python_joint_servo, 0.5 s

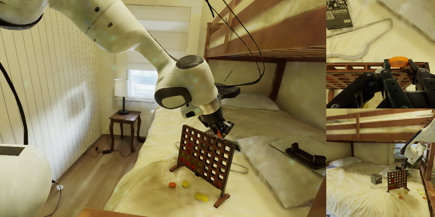R joints 53 25 -66 -126 74 169 128, 636 -199 373, 59 -23 -77, -33 -94 3, 30. Camera 30 -280 641, 83 47 -30, 51 -86 5
arm.servo_j([0.932, 0.444, -1.154, -2.200, 1.294, 2.948, 2.237])
arm.gripper.move(0.030)

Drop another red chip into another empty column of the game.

arm.servo_j([0.894, 0.451, -1.112, -2.195, 1.330, 2.959, 2.203])
arm.gripper.move(0.000)
